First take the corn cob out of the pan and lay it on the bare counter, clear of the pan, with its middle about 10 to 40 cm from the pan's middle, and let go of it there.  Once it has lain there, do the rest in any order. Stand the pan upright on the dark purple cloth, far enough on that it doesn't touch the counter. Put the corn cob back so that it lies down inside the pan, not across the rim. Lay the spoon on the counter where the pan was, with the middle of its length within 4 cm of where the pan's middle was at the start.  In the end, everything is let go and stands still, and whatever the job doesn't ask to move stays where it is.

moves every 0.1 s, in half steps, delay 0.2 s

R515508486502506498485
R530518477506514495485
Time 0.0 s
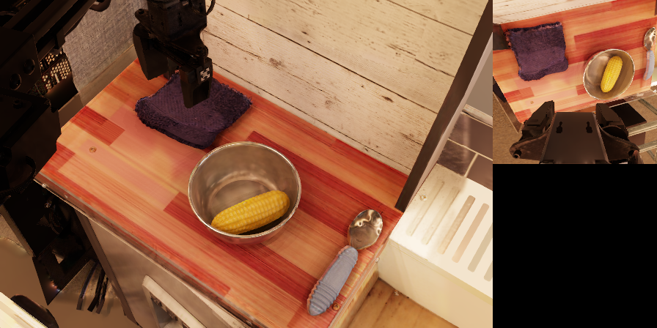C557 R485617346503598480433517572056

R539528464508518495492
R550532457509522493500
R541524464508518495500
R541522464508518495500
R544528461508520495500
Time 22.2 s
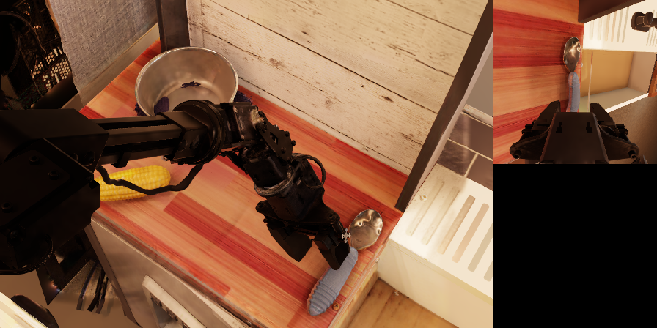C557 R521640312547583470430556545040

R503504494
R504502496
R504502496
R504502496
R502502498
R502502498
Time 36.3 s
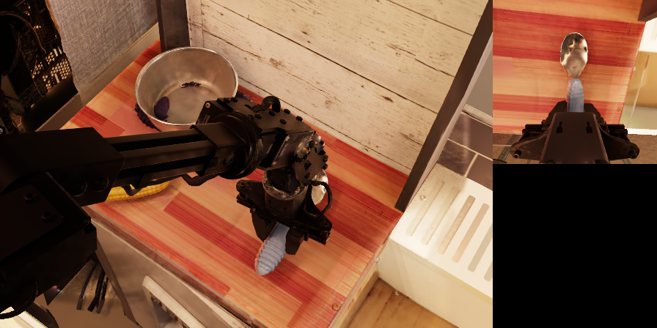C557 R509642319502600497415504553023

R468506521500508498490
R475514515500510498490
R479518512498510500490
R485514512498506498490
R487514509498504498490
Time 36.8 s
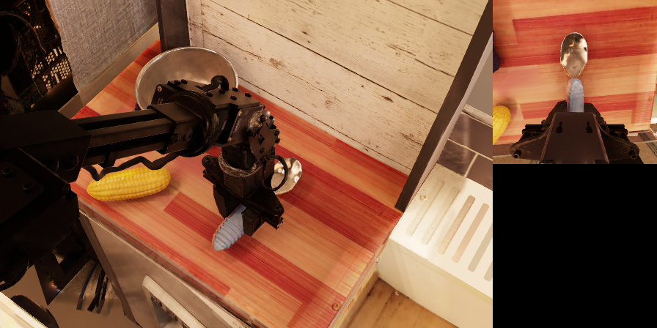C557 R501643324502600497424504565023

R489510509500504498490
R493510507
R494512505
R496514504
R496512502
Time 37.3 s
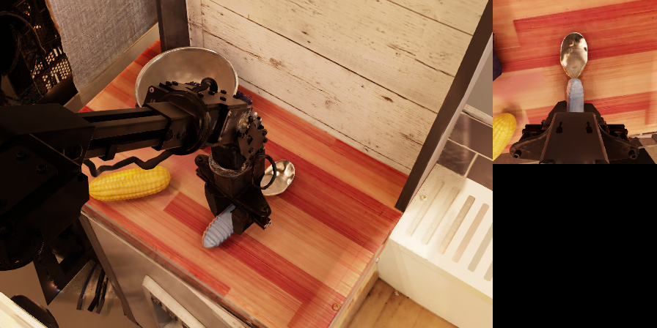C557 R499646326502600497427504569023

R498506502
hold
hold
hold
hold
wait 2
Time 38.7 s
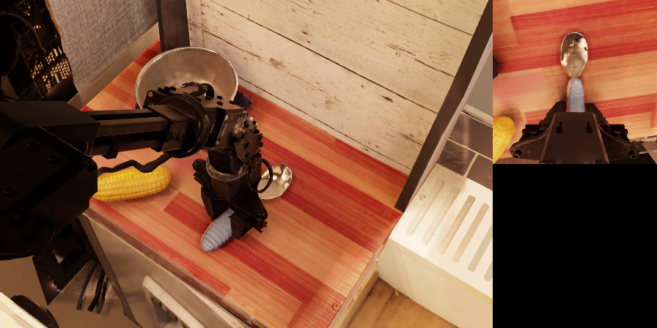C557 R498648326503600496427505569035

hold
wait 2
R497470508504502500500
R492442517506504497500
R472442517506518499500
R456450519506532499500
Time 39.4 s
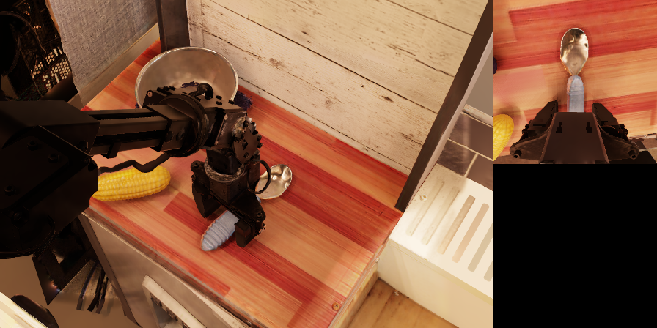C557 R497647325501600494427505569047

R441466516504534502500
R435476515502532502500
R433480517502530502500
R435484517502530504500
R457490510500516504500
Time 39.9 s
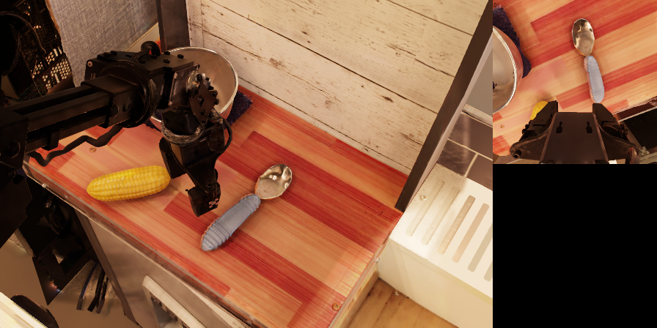C557 R487638330502600497451503587047

R463494508500514502500
R461494508502522502500
R461494508502518502500
R470496505500512502500
R476502504500508502500
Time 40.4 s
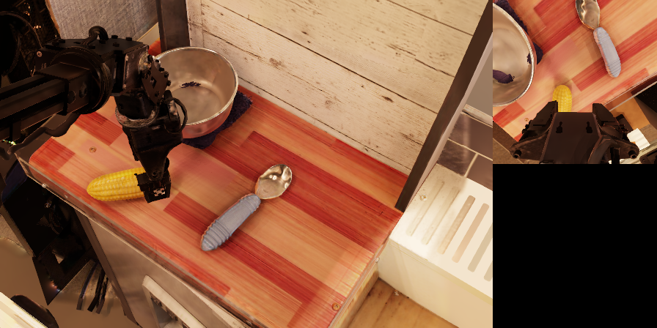C557 R477636333501600498470502595047

R480506502500506502500
R484510502500506502500
R486512501500506502500
R486510503500506502500
R484512504498506502500
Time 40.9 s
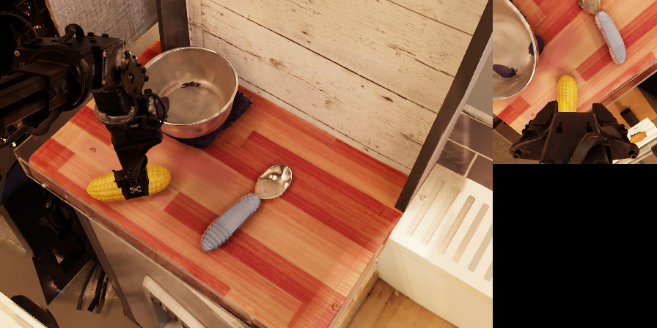C557 R472636334501600499476501597047

R488510501
R492506501
R494504501
R496502500
R496502500
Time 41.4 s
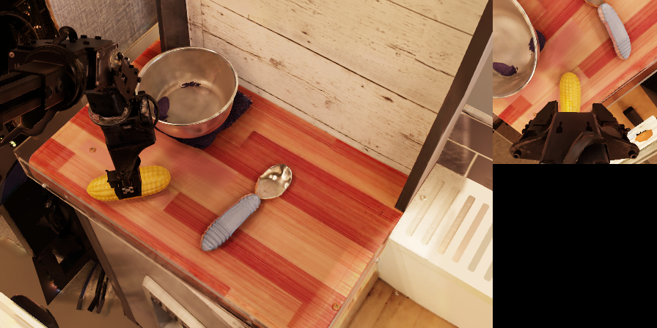C557 R471638334500600498478502597047

R496502500
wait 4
R500512498
R500520498
R498516498
R500514498500502500500
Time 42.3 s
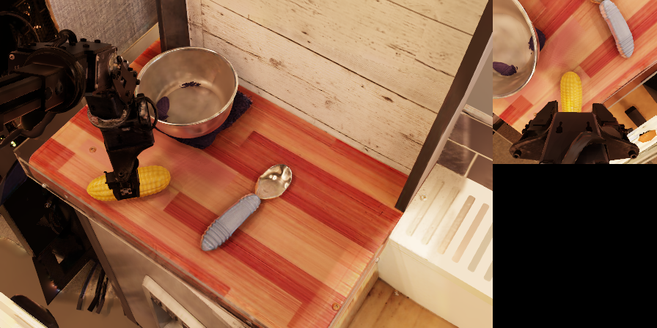C557 R470640335500600499479501598047

R500516500
R500516498
R500516498
R500514500
R500514500
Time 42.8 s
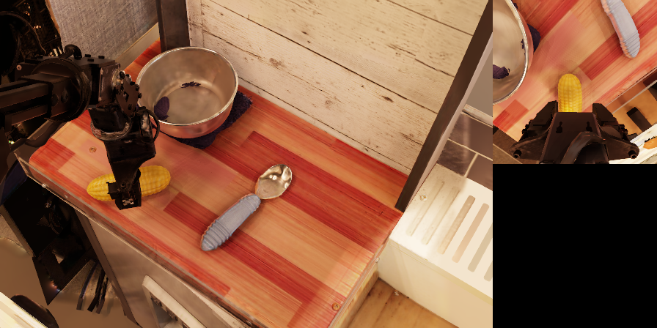C557 R470644334500600499479501598047

R500512498
R500506498
hold
hold
hold
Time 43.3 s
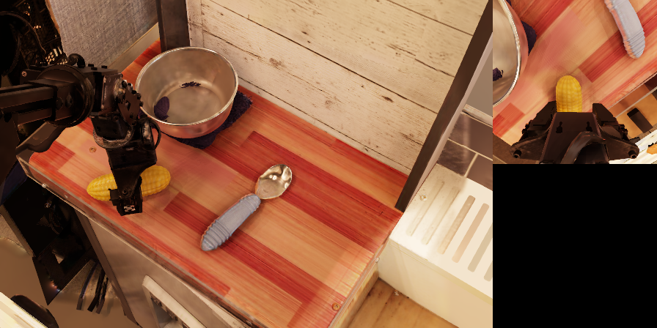C557 R470646334500600499479501598047

R500500500500500500460
R500500500500500500460
R500500500500500500467
R500500500500502500470
R500500500500500500471
R498500500500500500471
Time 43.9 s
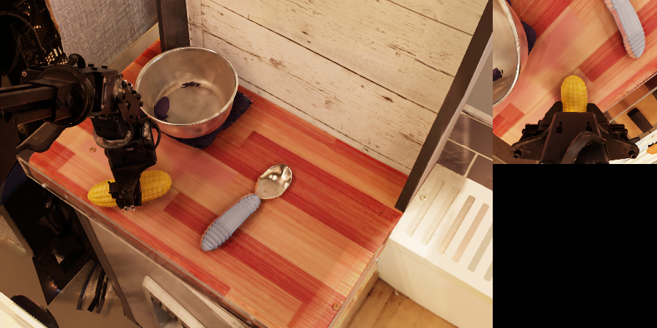C557 R470646334500600499480501598029

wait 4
R501472508502498500490
R503444514506500499490
R512424519
R521406528506498499490
R530428543
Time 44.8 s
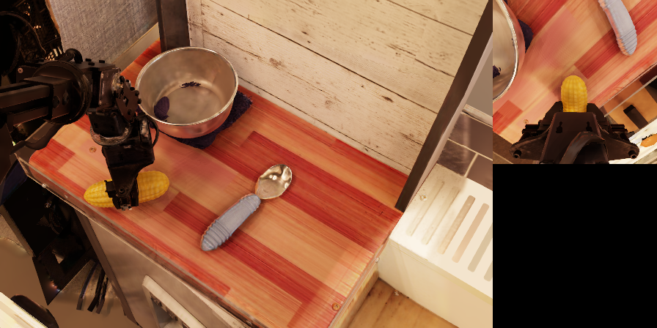C557 R470642334499600496480503598029

R538452559502500500490
R532474543
R534492541
R537494549
R537492549
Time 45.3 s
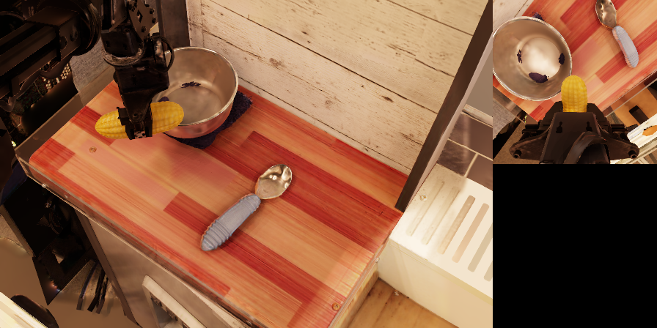C557 R475628345500600500480500598029

R532498541
R527500533
R525502526
R522500520
R520498514
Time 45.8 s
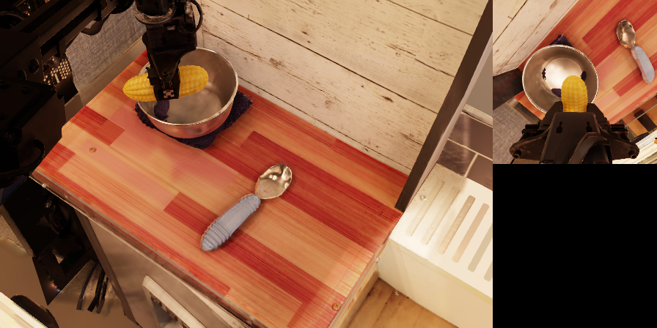C557 R481627356500600500480500598029

R517502510
R515504509
R515506507
R515506507
R515504509
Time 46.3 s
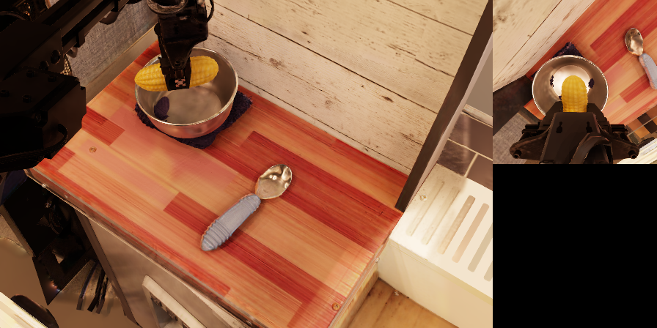C557 R483629360500600500480500598029

R513500505
R510498501
R508496499
R510496497
R508496497
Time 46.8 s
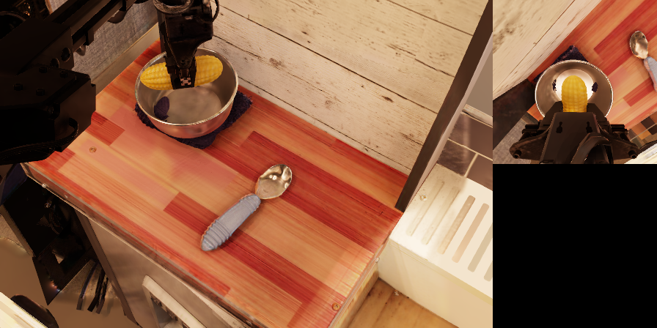C557 R484630362500600499480500598029

R510496497
R506496499
R504498500
hold
hold
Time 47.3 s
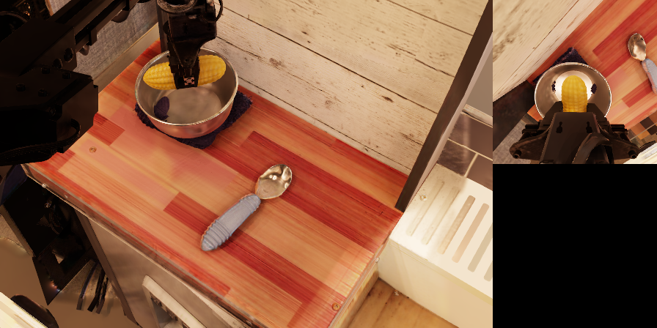C557 R485630362499600499480501598029

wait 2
R498520496498500500490
R493538493
R493534495
R496532496
R496530500500500498490
R496530498
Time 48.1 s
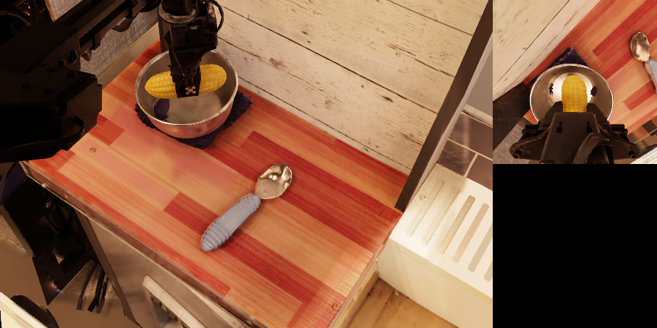C557 R485633361499600499480501598029

R496528498
R498520498
R498518500
R498518500
R500520500
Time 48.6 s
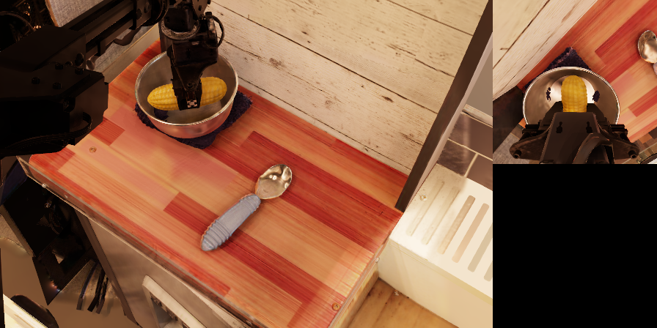C557 R485638361499600499480501598029

R498520498
R498514498
R498508498
R498504500
R496506500
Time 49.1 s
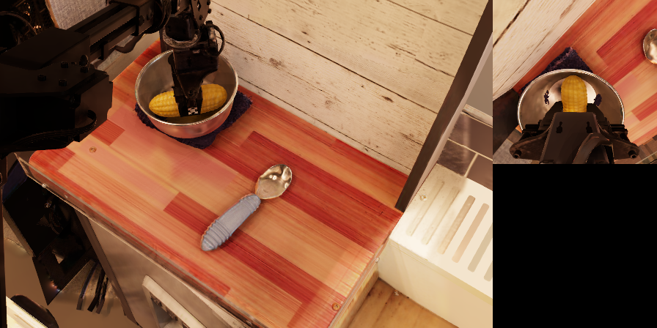C557 R485641361499600498480502598029

R498504500
hold
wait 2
R500502500500500500514
R500500500500498498513
R500500498500500500510
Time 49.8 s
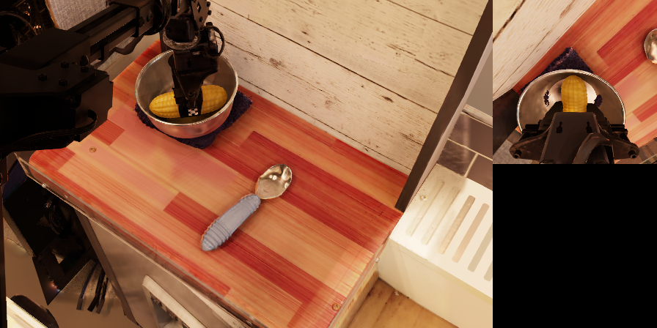C557 R485642361500600499480501598030

hold
hold
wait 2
R503468506502500498500
R503436510506500497500
R502420500
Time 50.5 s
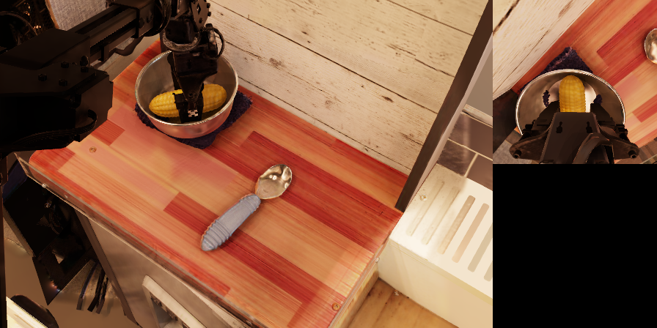C557 R485642361499600498480502598041

R504400498
R502408484502500498500
R499420472500498500500
R499434470
R497444474
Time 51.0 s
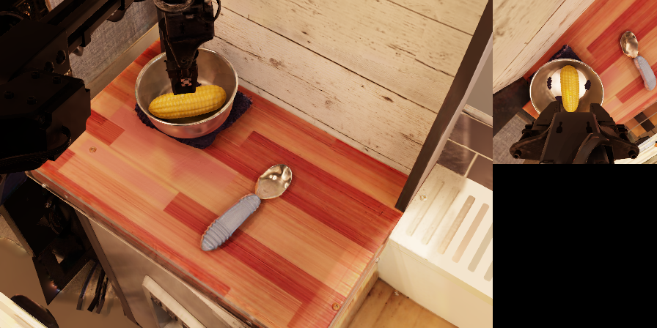C557 R484626358499600497480502598041

R498466484
R501482494
R502494496
R501496494
R501496494
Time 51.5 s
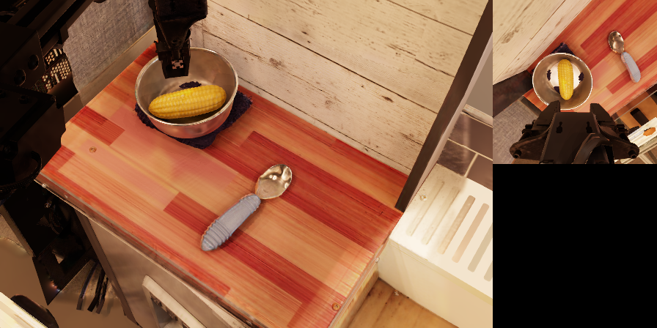C557 R483617356500600500480500598041

R502494496
R502494496
R502498498
hold
hold
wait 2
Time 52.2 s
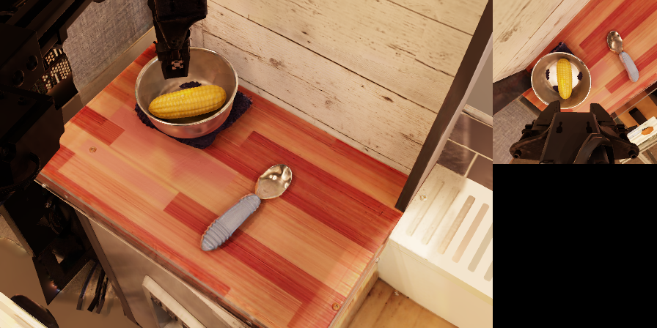C557 R483617355499600499480501598041

hold
hold
hold
hold
hold
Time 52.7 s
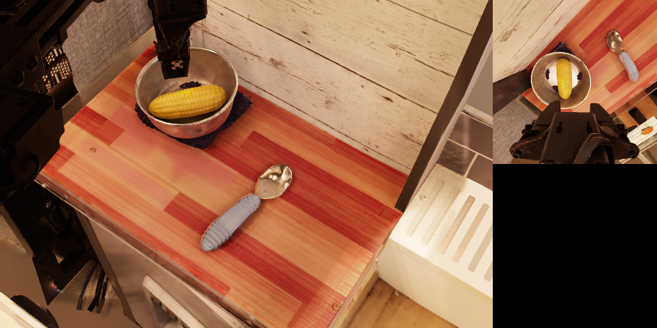C557 R483617355499600499480501598041

hold
hold
hold
hold
hold
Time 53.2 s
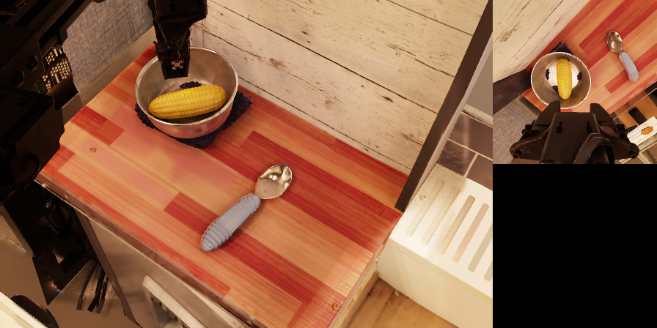C557 R483617355499600499480501598041

done
